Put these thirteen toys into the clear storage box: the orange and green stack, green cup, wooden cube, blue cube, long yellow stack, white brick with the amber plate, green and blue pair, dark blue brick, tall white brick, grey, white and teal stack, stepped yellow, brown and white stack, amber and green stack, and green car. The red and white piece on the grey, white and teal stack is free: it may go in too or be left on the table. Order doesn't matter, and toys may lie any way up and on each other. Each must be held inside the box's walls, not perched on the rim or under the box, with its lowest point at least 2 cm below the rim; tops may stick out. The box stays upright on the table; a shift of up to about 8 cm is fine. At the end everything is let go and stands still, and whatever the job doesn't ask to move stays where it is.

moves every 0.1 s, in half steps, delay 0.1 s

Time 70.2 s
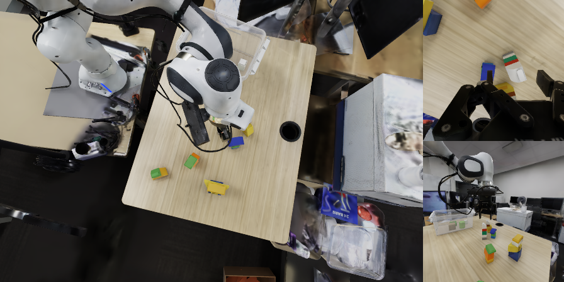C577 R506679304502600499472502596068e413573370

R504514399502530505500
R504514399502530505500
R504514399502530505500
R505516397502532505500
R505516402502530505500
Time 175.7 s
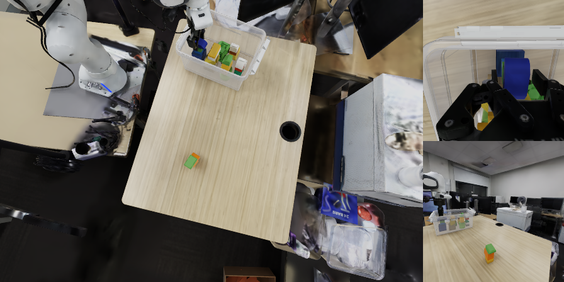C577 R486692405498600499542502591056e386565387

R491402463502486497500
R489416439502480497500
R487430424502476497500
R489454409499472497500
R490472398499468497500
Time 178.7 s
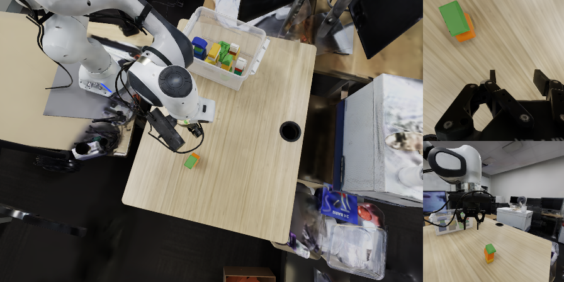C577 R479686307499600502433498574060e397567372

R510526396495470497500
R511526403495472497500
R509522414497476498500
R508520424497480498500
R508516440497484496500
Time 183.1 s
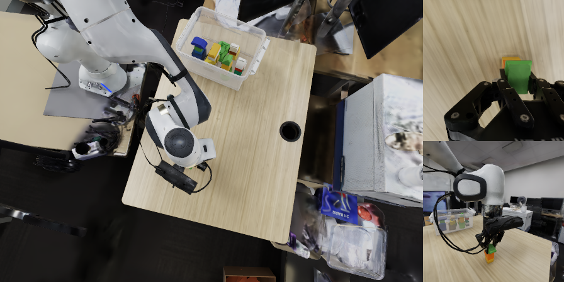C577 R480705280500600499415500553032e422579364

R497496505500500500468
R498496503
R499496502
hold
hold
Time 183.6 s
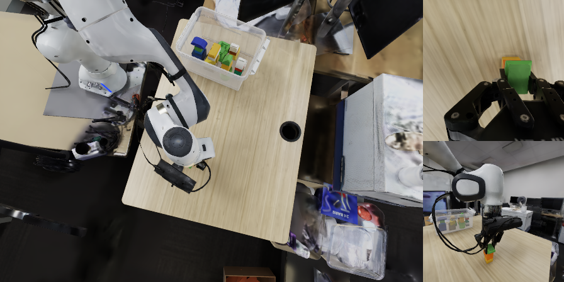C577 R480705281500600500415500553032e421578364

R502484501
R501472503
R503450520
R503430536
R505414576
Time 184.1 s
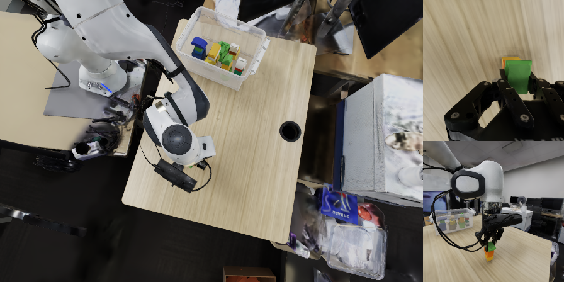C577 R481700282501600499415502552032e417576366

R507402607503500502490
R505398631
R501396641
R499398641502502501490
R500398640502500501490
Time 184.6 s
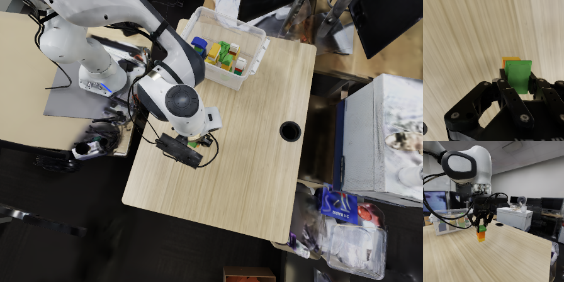C577 R485683303501600499413501550032e401569372

R501400638
R500402635
R499416616500502504490
R497430599
R497452588
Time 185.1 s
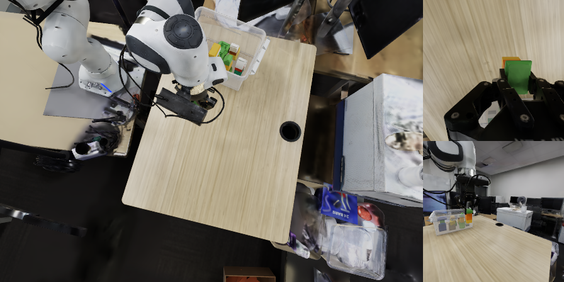C577 R488665328502600500412502547032e383565376

R499468584498504503490
R500484585
R503494589497502505490
R503498589499502506490
R505500590499502506490
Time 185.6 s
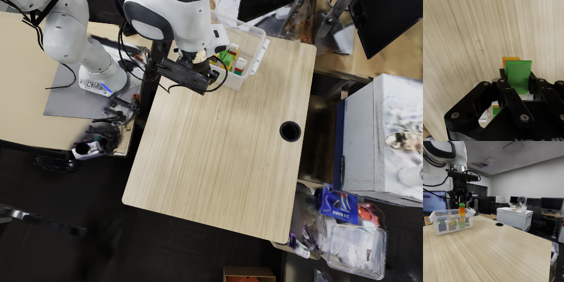C577 R490661346502600500411502546032e377565378

R505500590497504505490
R505500590
R506500591500504504490
R508500592
R508500592501504503490
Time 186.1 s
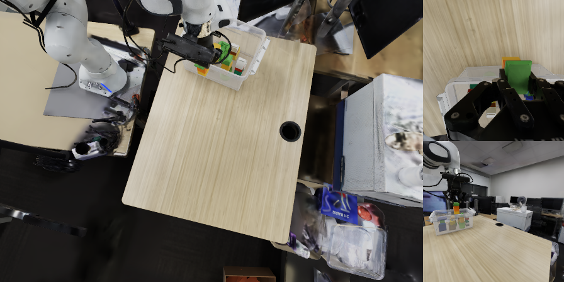C577 R492661363502600499410502544032e376565380

R509500594
R511502598503504504490
R511502598503504502490
R514510597505504503490
R514518597504504505490
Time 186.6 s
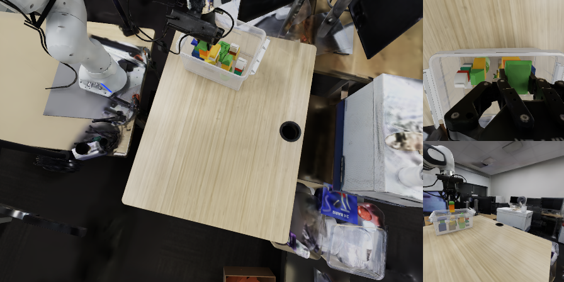C577 R493661381502600498409503542032e376565381

R519524598504504505490
R523530598503504504490
R528536598503504504490
R529536596503504504490
R530538597503506504490
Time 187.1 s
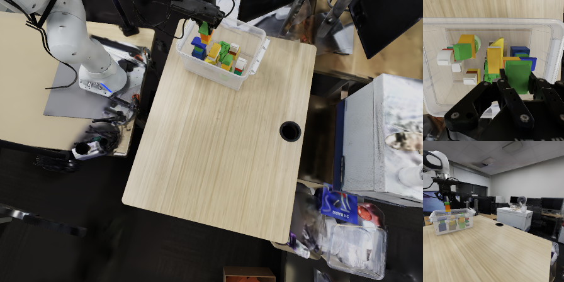C577 R494665398502600498408502540032e379565383

R532536598503506504490
R533534596504506505490
R533544589504504505490
R535556581504506505490
R531572559503506504490
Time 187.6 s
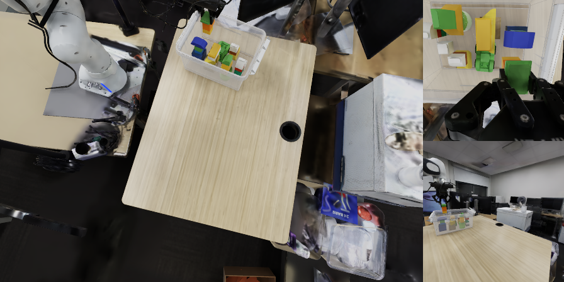C577 R496671414502600498408503539032e385565386

R529584539503506504490
R524592523503506504490
R518596512503508504490
R513596510503508504490
R509592508503508504490
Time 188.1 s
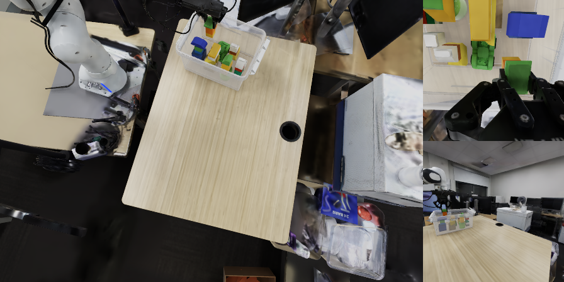C577 R498685418502600499408503539032e394566389

R509568508503508504490
R509560508503506504490
R509552508503506504490
R509550508503506504490
R508542507503506504490
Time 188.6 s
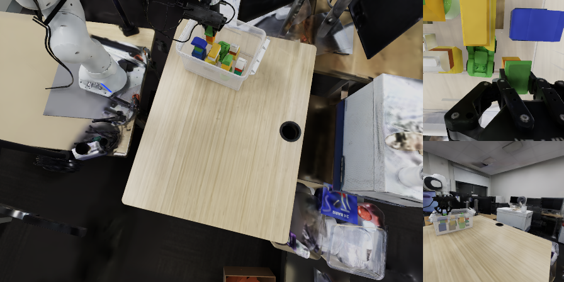C577 R498695418502600499408502539032e400567390

R508540507503506504490
R508538507503506504490
R508536507503506504490
R508534507503506504490
R508534507503506504490
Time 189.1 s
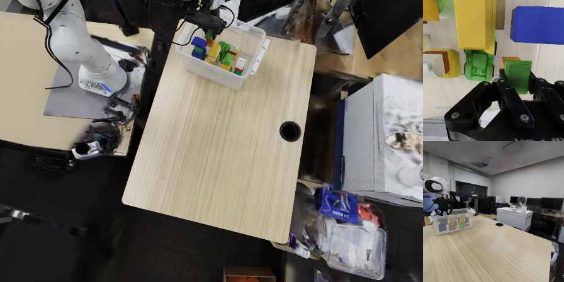C577 R498699418502600499408502539032e403568391

R508534507503506504490
R508532507503506504490
R508528507503506504490
R508522507503506504490
R506518506503506504490
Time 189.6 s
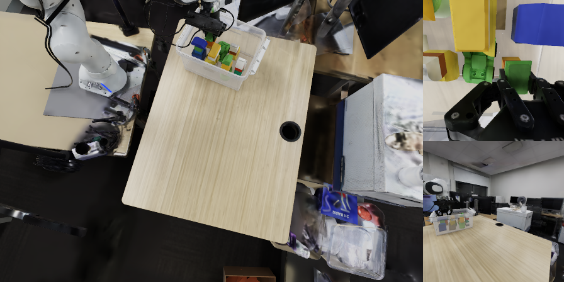C577 R498702418501600499408502539032e405568392

R506516506503506504490
R508516507503506504490
R508516507503506504490
R509514505501506503490
R510510503
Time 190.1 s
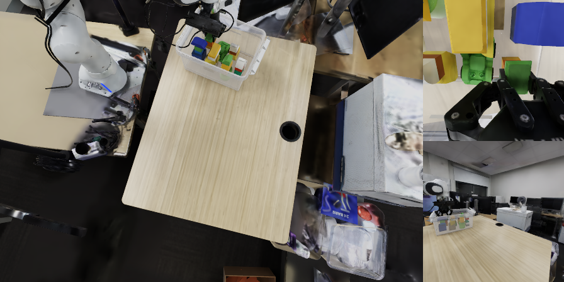C577 R498703418500600500408500540032e406569392

R510504503
R508500502
R506498501
hold
hold
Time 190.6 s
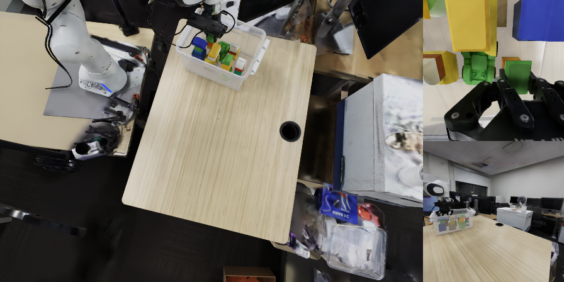C577 R500704419500600500409500542032e408569392

R497498498
R497498498
R497498498
R497498498
R497498498
R497498498
R497498498
R497498498
R497498498
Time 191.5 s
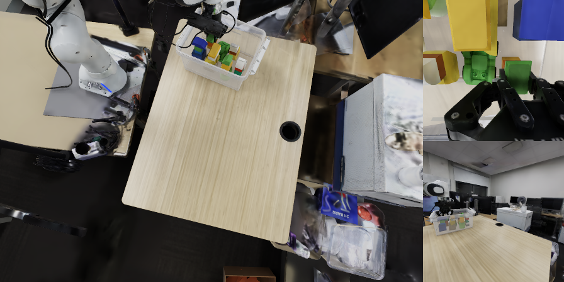C577 R500704419500600499409500542032e408570392

hold
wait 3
R498498499500500500514
R498498499500500500511
R498498499501500498511
R500498500501500498505
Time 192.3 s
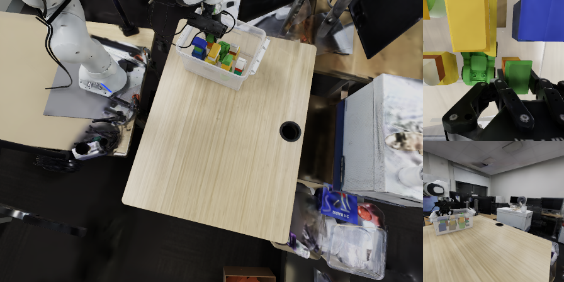C577 R499704419499600499409500542043e408570392

hold
hold
hold
hold
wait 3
R500482500
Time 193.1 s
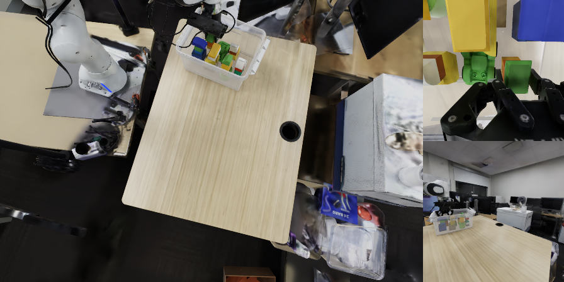C577 R499704418500600499409500542043e407569392

R500462500
R500428500
R497400501
R496376500
R500360500
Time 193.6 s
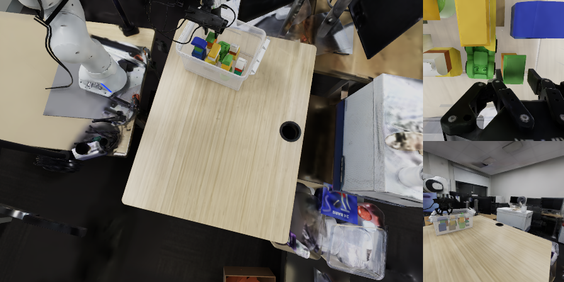C577 R499693419501600500409501542043e400567390

R500356500
R502358501
R502376501498500503540
R503396502500500504540
R506424501500500504540
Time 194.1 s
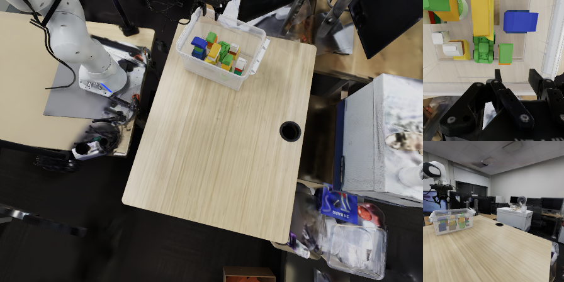C577 R498668418502600500409502542056e388565387

R508446502500500504532
R508470502500500504524
R509486500500500504515
R509494500500500504506
R509496500
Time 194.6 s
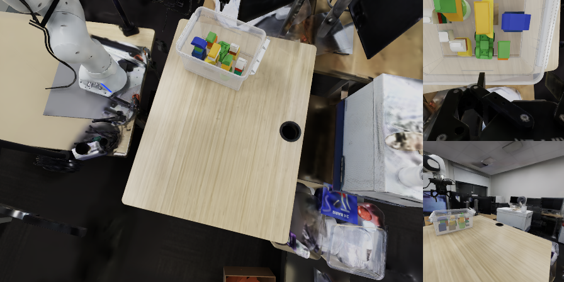C577 R498662419502600500409502542088e385565386

R509496500
R509496500
R511496501
R511500501
R511504501
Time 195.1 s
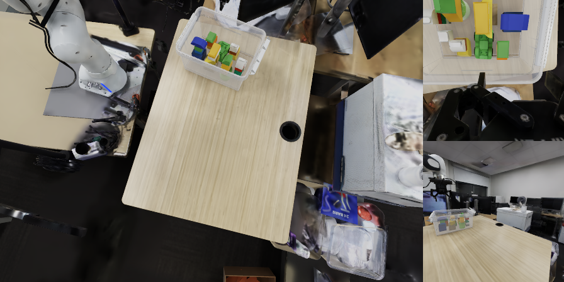C577 R498661419501600500409501542088e386565386

R507506499
R504504500
hold
hold
R497498501
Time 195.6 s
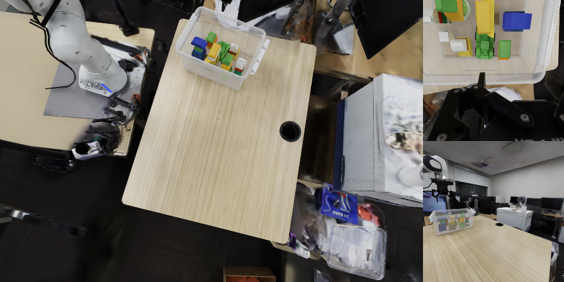C577 R500662419500600500409500542088e388565387

R496498500
R496498500
R496498500
R496498500
R496498500
R497498498
R497498498
R497498498
R496500500
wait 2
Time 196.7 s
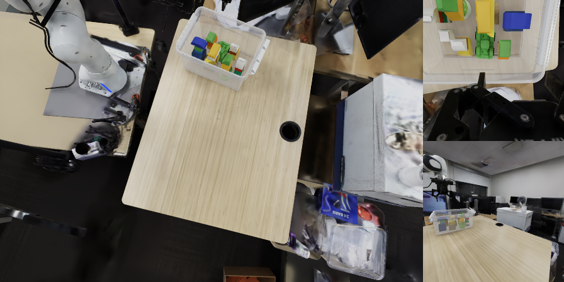C577 R499661419500600500409500542088e388565387

hold
R498502499
R498502499
hold
hold
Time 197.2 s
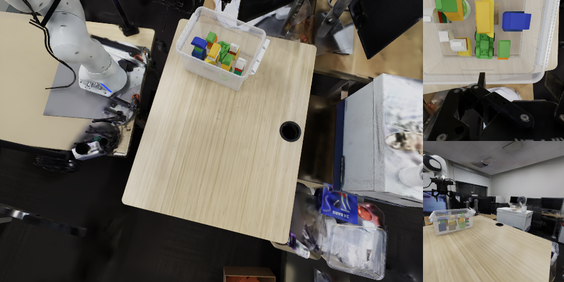C577 R499661419500600500409500542088e387565387

hold
hold
hold
hold
hold
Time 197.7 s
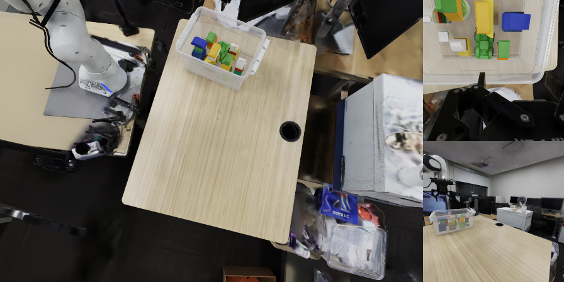C577 R499661419500600500409500542088e387565387

hold
hold
hold
hold
hold
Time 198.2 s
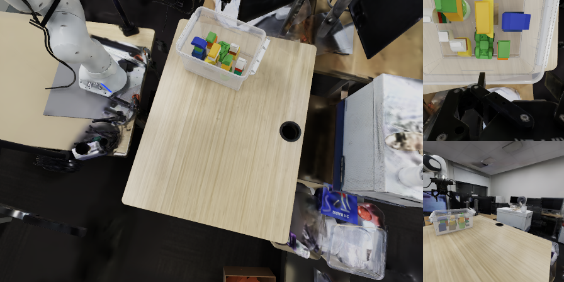C577 R499661419500600500409500542088e387565387

done
